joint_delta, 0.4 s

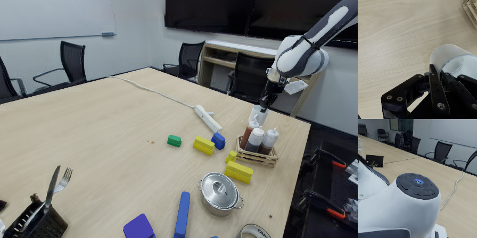R joints -13 17 -7 -138 7 156 -14, 465 -181 135, 0 0 -100, 23 97 0, 6. Camera 338 633 534, 54 -62 -57, -73 -68 5

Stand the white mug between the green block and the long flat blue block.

R511485491496489486516494
